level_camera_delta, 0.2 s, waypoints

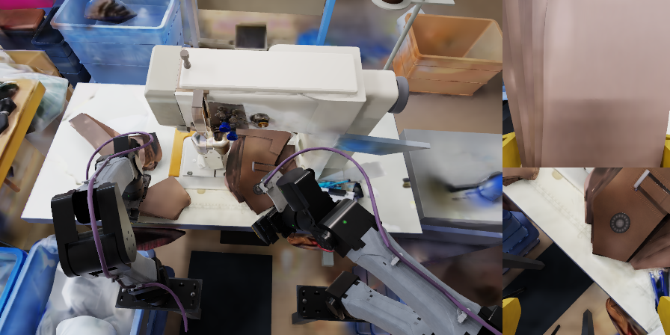R 71 684 267, -38 82 42, 74 0 67, 92. L -320 834 348, -24 97 3, 11 0 99, 78. Camera 864, 2 87 49, 100 -2 0

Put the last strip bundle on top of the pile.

R500500500500500500501 L500478500500501500478
